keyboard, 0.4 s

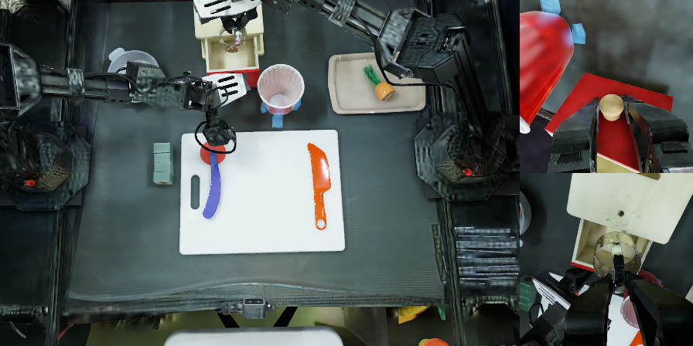R -53 787 454, -13 99 6, 92 10 39, 10. L -59 923 387, 40 84 38, -89 45 -6, 22. Camera 982, 0 98 20, 100 0 0

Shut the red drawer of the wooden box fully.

R> a5 f46 s2 k2 l3 x10 L> a1 f1 x22
